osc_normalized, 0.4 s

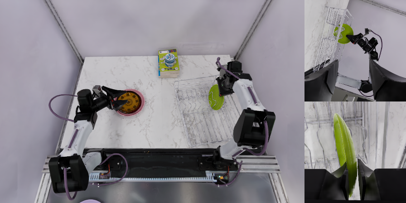R 356 -356 129, 44 -5 -90, 8 -99 10, 10. L 289 178 224, 66 -71 -26, 34 -3 94, 56. Camera -159 11 955, 49 3 -87, 0 -100 -3

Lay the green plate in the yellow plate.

[0.002, -0.001, -0.001, -0.003, 0.000, 0.002, 1.00, 0.001, -0.002, 0.006, -0.006, 0.005, -0.002, -0.33]
